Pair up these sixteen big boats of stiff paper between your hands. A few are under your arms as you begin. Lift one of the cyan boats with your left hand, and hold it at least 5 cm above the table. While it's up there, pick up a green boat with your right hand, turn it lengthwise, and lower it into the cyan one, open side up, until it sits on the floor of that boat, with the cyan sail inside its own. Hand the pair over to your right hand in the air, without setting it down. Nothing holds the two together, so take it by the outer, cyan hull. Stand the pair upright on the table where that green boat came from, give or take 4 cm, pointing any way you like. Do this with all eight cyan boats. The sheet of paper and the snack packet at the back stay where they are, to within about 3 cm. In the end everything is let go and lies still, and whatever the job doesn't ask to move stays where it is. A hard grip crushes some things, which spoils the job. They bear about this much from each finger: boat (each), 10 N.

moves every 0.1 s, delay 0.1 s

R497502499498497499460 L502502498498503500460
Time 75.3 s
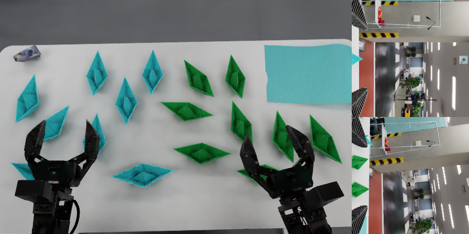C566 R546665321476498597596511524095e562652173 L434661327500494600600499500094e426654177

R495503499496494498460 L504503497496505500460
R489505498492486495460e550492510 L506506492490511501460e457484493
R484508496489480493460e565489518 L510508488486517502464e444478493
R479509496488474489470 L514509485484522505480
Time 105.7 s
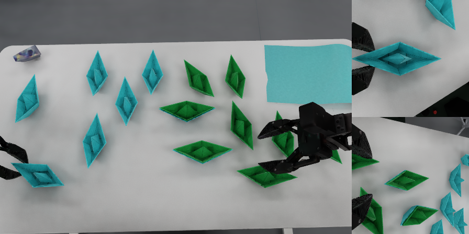C566 R551687304432573508510499600062e619619222 L393708303538592486463501407023e376617238

R530508474499502498495 L500500500500500500495
R514511486499501499495 L500495500500500500495
R506516493499500499495 L500489500500500500495
R500510498499500501495 L500474500500500500508
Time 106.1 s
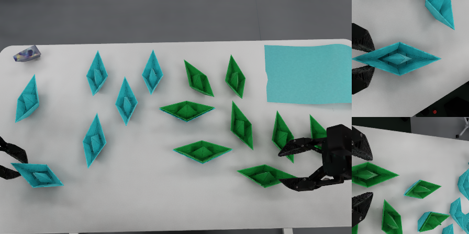C566 R558691298434575508511499599057e624610216 L393706303538592486463500407023e375615237

R500504498499500501495 L501463500
R501501500500500500495 L500458502
R500500500500500500495 L501458502
R500500500500500500495 L501468502
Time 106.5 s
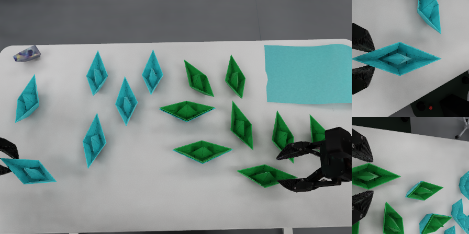C566 R558692297433574508511500599052e623611216 L393693303538591485463500407023e372610234

R500500500500500500495 L501479502
L501491501
L500496502
hold
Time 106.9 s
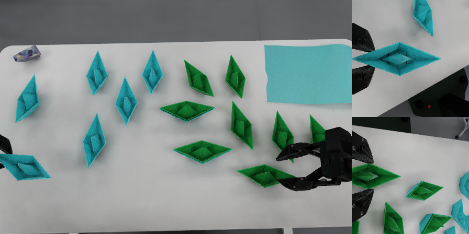C566 R558692297433574508511500599047e623612216 L393686303538592485463500407023e370607232

L500498501
L500498501
L500499501
L500499501
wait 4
R498506500500500500495 L500500500500500500506
R496511500500500500495
R493522500500501500491
R491530501500501500491
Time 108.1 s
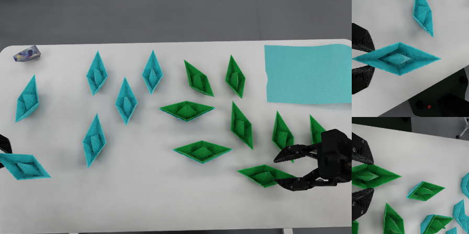C566 R557696298434575508511499599042e622615216 L393685303538592486463500407023e370606232

R492529500500501501491
R495523500500501501491
R498514501500501500491
R498507501500500500491
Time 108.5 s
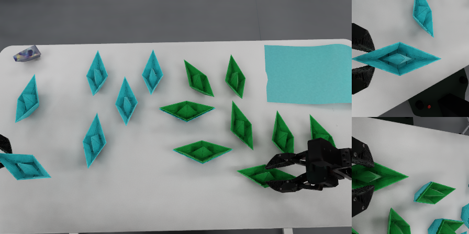C566 R555706297434574508512500599032e619622216 L393685303538592486463500407023e370606232

R500502502500500500491
R500501501500500500491
R500501500500500500491
R500501500500500500491
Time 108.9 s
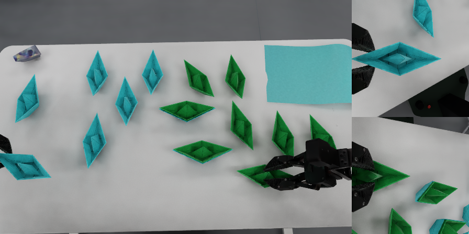C566 R555707298434574509512500599021e618623216 L393685303538592486463500407023e370606232

R500500500500500500494
hold
L508500500
L515500500500499500500
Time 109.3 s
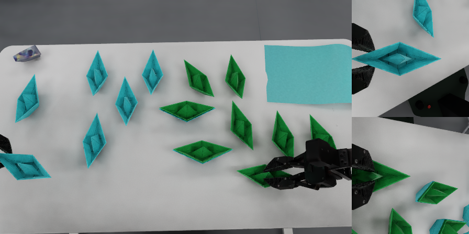C566 R555707298434574509512500599018e618623216 L393685303538592486463500407023e370606232

R499494500500500500506 L533500499500497500500
R499487500 L547501499500496500500
R500469500 L562501497500496500500
R501455500 L570500496500495500500
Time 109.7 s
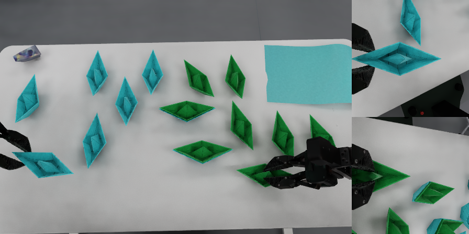C566 R554701297433574508513501599017e620618216 L411685304538592489470501404023e369606230

R496442501 L573499496500496500500
R490435500 L575500497500496499500
R473436500 L575499498500495499500
R460442500 L575499498500495500500
